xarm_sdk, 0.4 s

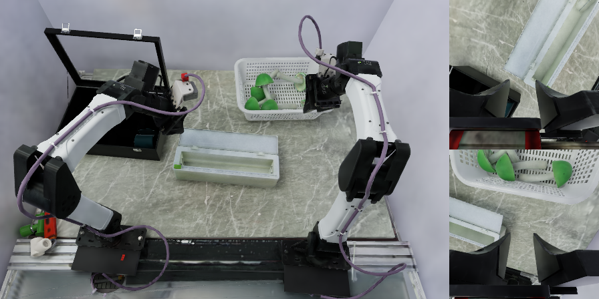R 405 -269 207, 42 27 -87, 29 -95 -15, 42. L 311 135 199, 33 -60 -73, -87 -49 1, 49. Camera -191 -28 939, 50 2 -87, 8 -100 2
right.set_servo_cartesian([404.6, -269.4, 206.9, -170.1, -28.2, 12.2])
right.set_gripper_position(408)
left.set_servo_cartesian([311.3, 134.6, 199.0, 179.2, -43.4, -60.4])
left.set_gripper_position(470)

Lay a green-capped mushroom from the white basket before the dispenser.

right.set_servo_cartesian([456.9, -249.9, 230.3, -175.0, -31.7, 8.1])
right.set_gripper_position(402)
left.set_servo_cartesian([263.0, 155.8, 203.1, 180.7, -50.3, -76.9])
left.set_gripper_position(468)
